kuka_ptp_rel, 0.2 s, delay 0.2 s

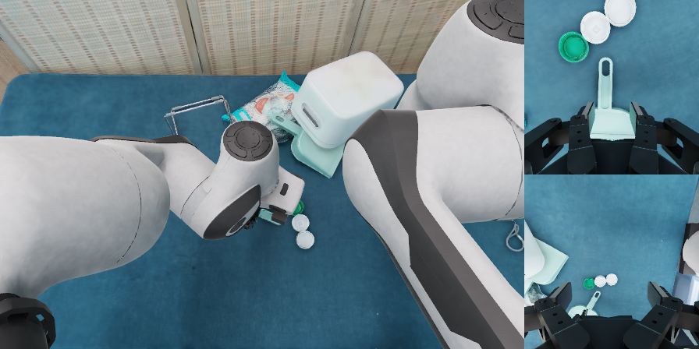R joints 0 -40 1 -154 1 112 44, 323 -243 308, -5 0 -100, -100 -3 5, 85. L joints -17 13 -19 -144 10 156 27, 368 -34 69, 0 -1 -100, -89 45 0, 41. Camera 134 -41 858, 37 -1 -93, -7 -100 -1

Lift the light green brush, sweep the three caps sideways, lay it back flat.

L: PTP_REL {A1 -0.43, A2 1.11, A3 0.31, A4 0.62, A5 0.46, A6 0.28, A7 0.14}
L: GRIP(40.4)
